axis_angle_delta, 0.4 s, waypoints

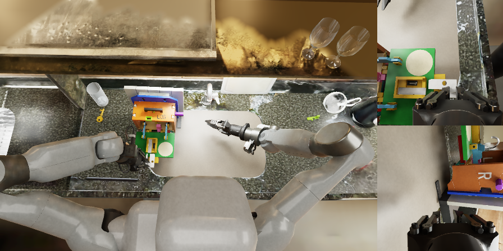R 463 -107 91, 39 82 -42, 15 39 91, 27. L 253 151 135, -1 -37 -93, -100 3 0, 14. Camera 50 -5 1217, 33 -1 -94, 1 -100 1

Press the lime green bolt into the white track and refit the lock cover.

right position: -1.0 -6.0 -0.5; rotation: 0.63 -0.51 -0.59 2.6; gripper: 2.8
left position: 0.0 0.0 0.0; rotation: -0.48 0.07 0.87 0.1; gripper: 0.0
